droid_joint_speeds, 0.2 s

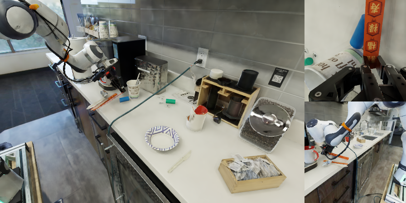R joints 34 33 -5 -96 -43 123 41, 653 222 53, 32 -51 -80, -15 81 -57, 18. Camera 248 -580 519, 54 66 -53, 78 -63 2

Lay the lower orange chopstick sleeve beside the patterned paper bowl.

[0.00, -0.01, 0.00, 0.00, 0.00, -0.01, 0.00, 1.00]
